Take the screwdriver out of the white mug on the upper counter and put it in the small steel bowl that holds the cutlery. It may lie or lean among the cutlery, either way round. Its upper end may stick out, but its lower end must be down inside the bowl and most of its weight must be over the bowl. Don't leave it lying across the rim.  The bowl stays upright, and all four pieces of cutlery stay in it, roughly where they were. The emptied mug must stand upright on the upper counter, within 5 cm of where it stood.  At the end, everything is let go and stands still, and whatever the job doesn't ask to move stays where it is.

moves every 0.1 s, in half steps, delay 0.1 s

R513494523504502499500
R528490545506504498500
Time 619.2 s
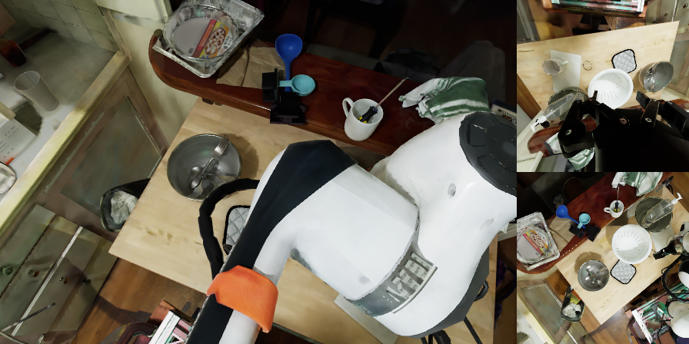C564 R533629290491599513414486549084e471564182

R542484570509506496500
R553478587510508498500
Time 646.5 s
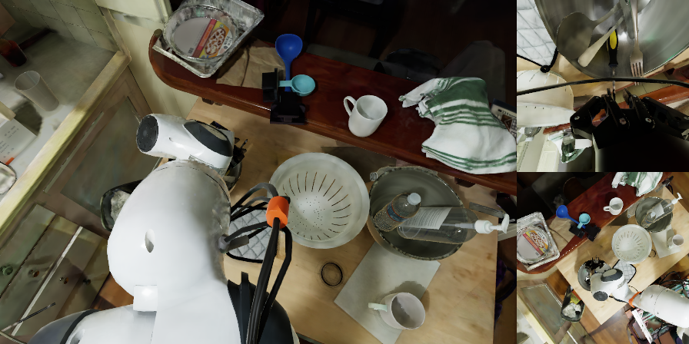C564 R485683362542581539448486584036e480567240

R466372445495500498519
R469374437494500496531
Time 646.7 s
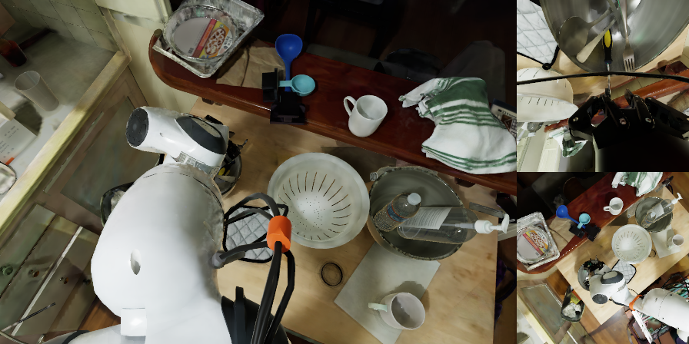C564 R481675362542581540448485584048e480565235

R472382432492500497522
R485424439490500497514
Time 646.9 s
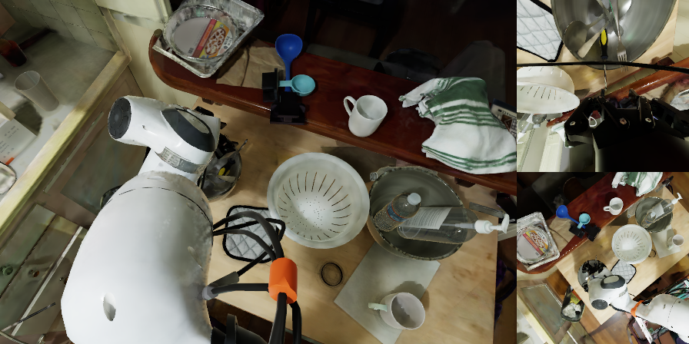C564 R478665359543581541449485584065e479563229

R495460448490498497505
R505490457490498497500
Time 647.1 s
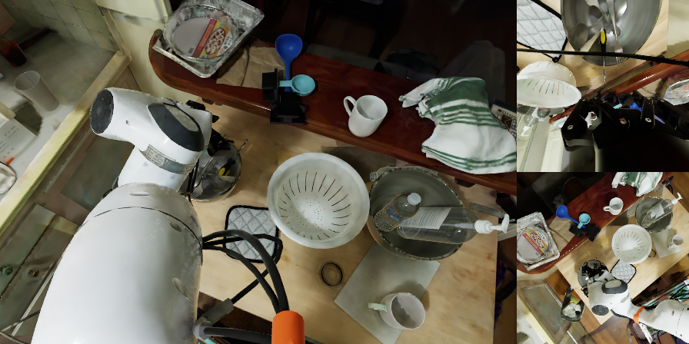C564 R477659358543580541449485584070e479562226

R507504463491498499500
R507506467491500499500
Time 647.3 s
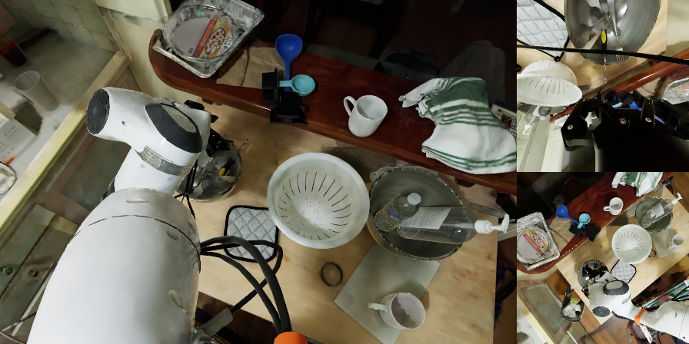C564 R477660357543580541448485584070e479562225

R506502470491500499500
R505496474493500498500
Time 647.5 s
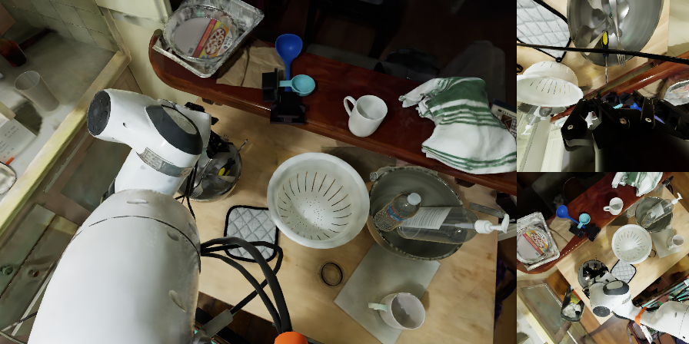C564 R477661355543581539449487585070e479562224

R504494481
R502494489
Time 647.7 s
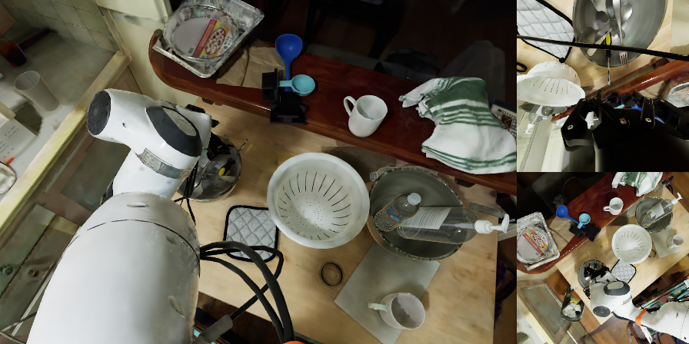C564 R478660354544582538448488585070e479562223

R502498495
hold
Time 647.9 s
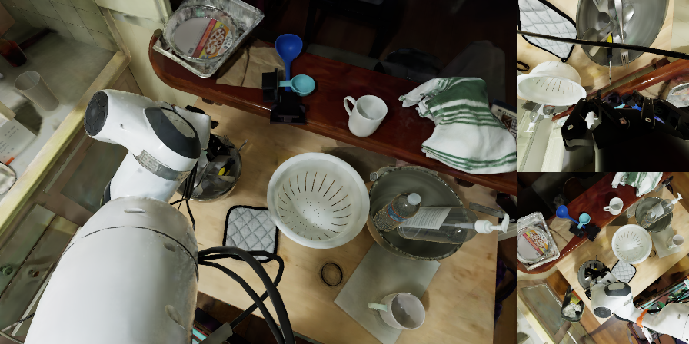C564 R478660353544582538448489585070e480561222

R501502504
R500502504
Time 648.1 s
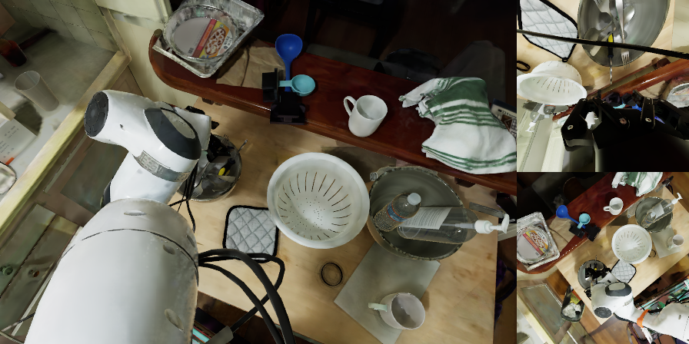C564 R478660352544582538448489585070e480561222

R500502504
R498502505
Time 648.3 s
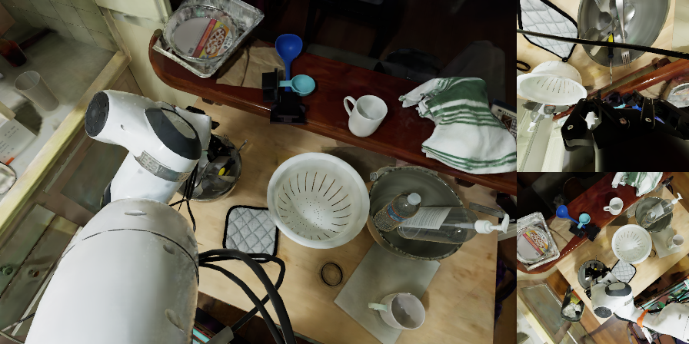C564 R478660352544582537448489585070e480561222

R498502505
R498502505
R500502504
R500502504
R500502504
R500502504
R500502504
R500500504
R500500504
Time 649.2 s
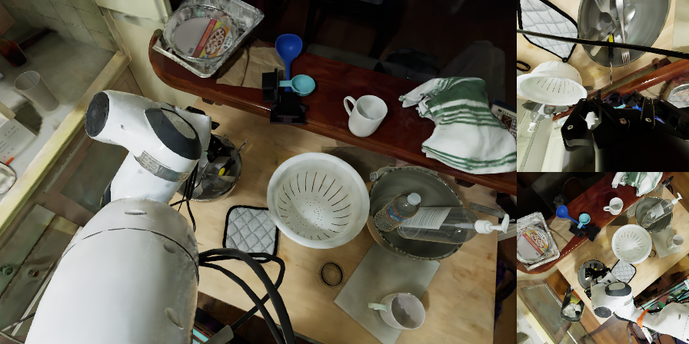C564 R478660352544582537448489585070e480561222

R500498504
R500498504
R500498504
hold
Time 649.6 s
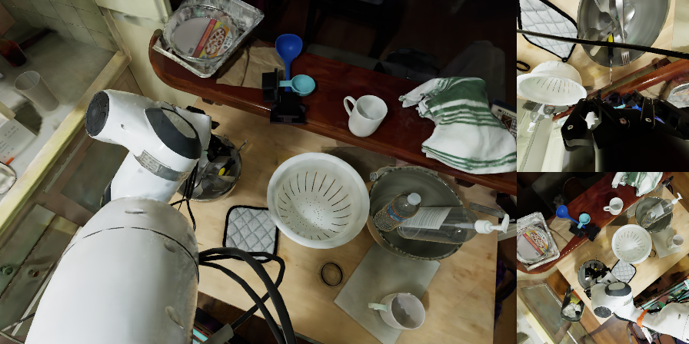C564 R478660353544582537448489585070e480561222

hold
hold
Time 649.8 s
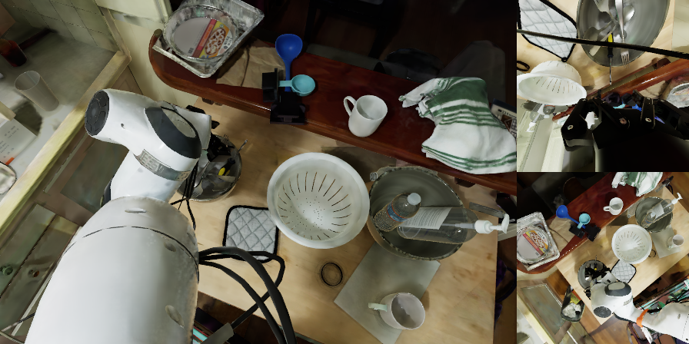C564 R478660353544582538448489585070e480561222

hold
hold
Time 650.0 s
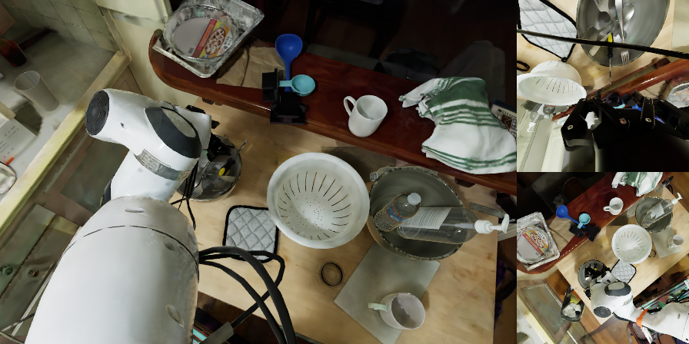C564 R478660353544582537448489585070e480561222

hold
hold
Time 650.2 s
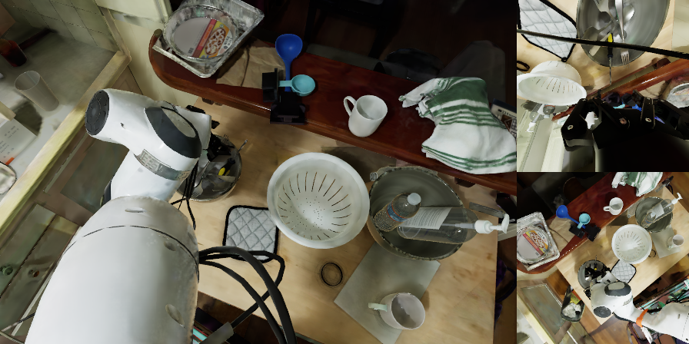C564 R478660353544582537448489585070e480561222

hold
hold
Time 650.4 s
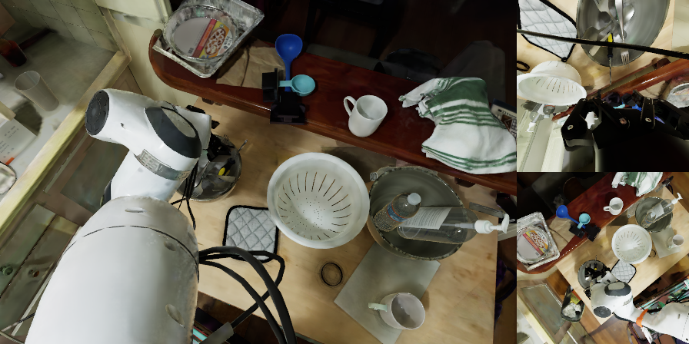C564 R478660353544582537448489585070e480561222

hold
hold
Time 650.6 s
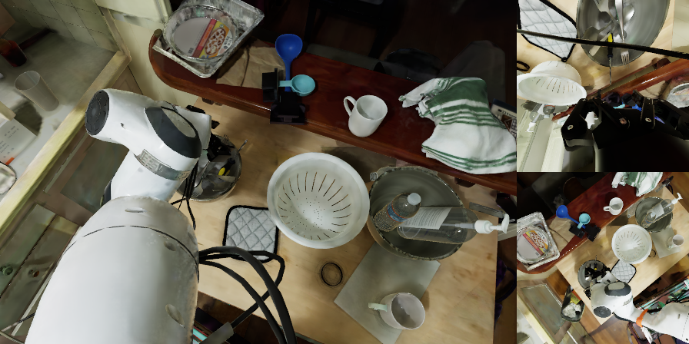C564 R478660353544582537448489585070e480561222

hold
hold
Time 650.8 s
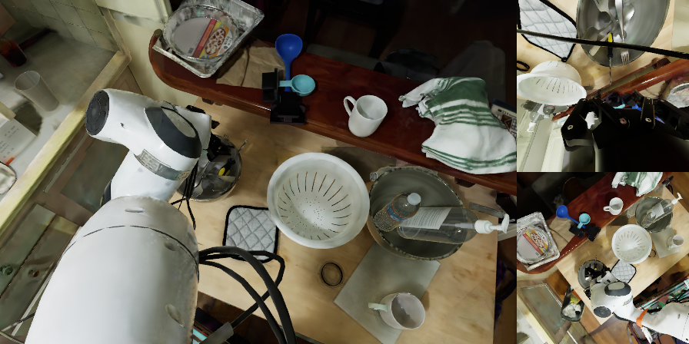C564 R478660353544582537448489585070e480561222

done
